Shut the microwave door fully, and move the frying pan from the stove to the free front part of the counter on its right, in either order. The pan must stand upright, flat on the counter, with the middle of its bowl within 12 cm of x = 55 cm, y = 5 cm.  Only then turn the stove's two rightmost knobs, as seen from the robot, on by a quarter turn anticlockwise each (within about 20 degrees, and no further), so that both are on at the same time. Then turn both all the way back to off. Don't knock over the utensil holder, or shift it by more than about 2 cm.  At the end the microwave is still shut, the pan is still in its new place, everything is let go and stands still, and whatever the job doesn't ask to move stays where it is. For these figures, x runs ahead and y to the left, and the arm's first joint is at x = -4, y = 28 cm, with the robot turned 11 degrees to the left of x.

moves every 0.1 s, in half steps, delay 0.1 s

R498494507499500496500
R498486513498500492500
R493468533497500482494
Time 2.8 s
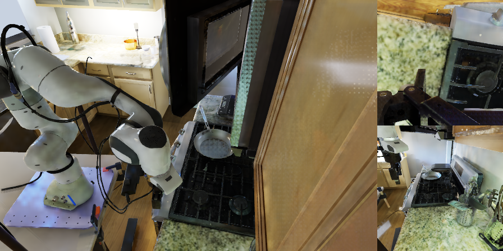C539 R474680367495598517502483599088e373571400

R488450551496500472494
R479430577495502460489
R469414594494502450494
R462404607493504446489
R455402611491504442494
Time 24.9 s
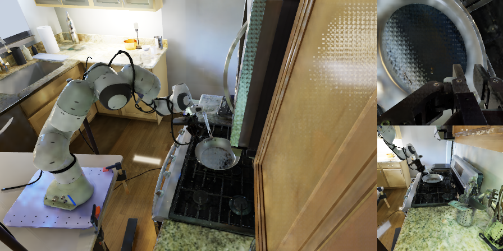C539 R515722488534590471433544559018e424601433

R497496532500502500513
R500498529500504500513
R500500527500504500506
R501500527
R504502522
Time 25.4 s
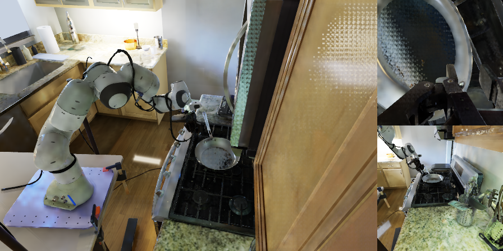C539 R513721493533590472432544559031e423601434

R504504520500504500505
R504504522500504500505
R504504520
R505504517
R506504513
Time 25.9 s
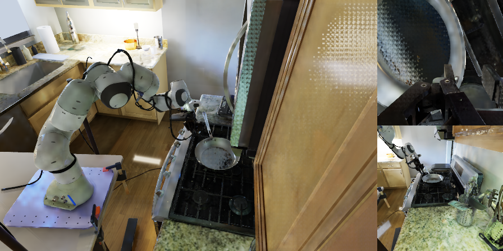C539 R512721495533590473432543559036e423602435

R507504508
R509504508
R509504508
R507504508
R504504507
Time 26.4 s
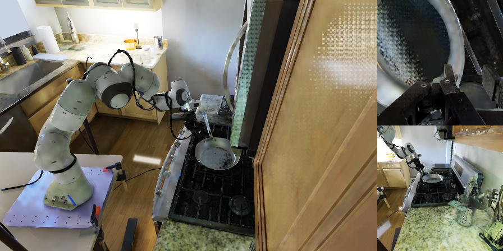C539 R513721496533590472432543559036e423602436

R503504503
hold
hold
hold
R499498496
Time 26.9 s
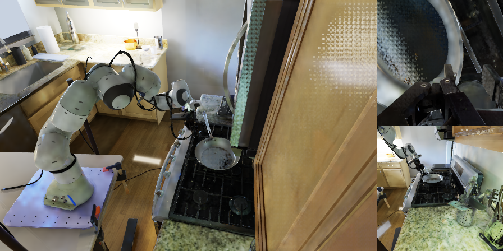C539 R513722497533590472433543560036e424604436

R499498496
R499498496
R499498496
R499498496
R499498496
R504510493
R510522491
R517544487
R525562485
R532574489
R540578493
R539570497
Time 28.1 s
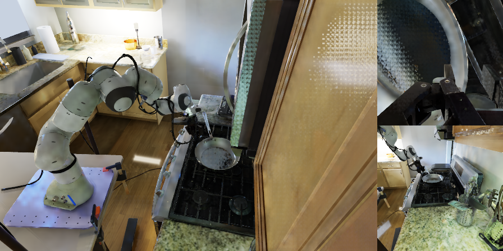C539 R515730492531590470433543560036e427608437

R535560500
R530544504
R527534507
R524520510
R520512511
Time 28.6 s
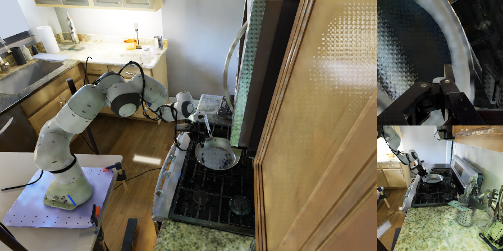C539 R518738490531590470433543561036e430613437

R516508512503496497492
R514506511503496497492
R514506511503496497490
R512506511501496498495
R510506507501498498473
